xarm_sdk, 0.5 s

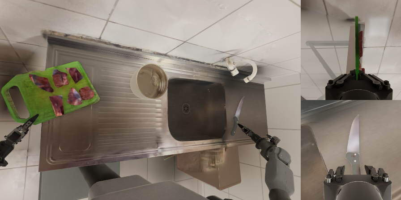R 237 -920 189, 51 -25 -83, -44 -90 0, 55. L 301 278 135, 79 -61 0, 1 0 100, 7. Camera 286 223 903, 12 -49 -86, 0 -87 50
right.set_servo_cartesian([237.1, -920.2, 188.9, 179.9, -34.4, -26.2])
right.set_gripper_position(527)
left.set_servo_cartesian([300.7, 277.7, 134.7, 90.2, 0.4, 52.2])
left.set_gripper_position(67)

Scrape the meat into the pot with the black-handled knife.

right.set_servo_cartesian([249.6, -932.0, 148.0, 179.9, -34.1, -26.0])
right.set_gripper_position(490)
left.set_gripper_position(0)
